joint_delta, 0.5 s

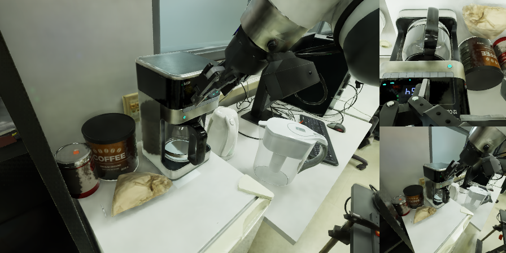R joints 5 -1 13 -123 -28 147 51, 623 167 471, 52 -10 -85, 19 98 0, 87. Camera 432 517 653, 46 -69 -55, -80 -59 7

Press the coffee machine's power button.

R485572494513433549548447
